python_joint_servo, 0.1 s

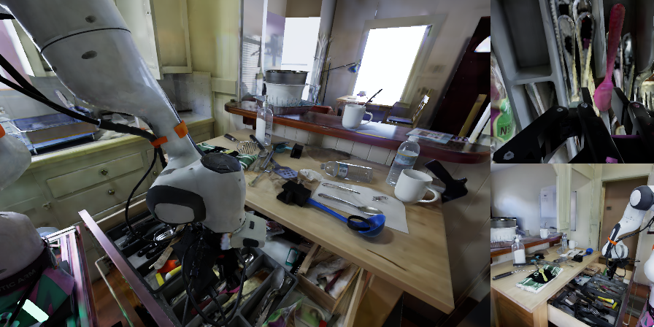R joints -29 13 -7 -147 9 161 -41, 362 -266 -81, 2 1 -100, 5 100 1, 27. Camera 177 -527 415, 60 66 -45, 75 -66 3
arm.servo_j([-0.502, 0.226, -0.116, -2.572, 0.156, 2.816, -0.712])
arm.gripper.move(0.027)

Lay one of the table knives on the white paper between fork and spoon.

arm.servo_j([-0.508, 0.253, -0.108, -2.547, 0.164, 2.833, -0.723])
arm.gripper.move(0.026)
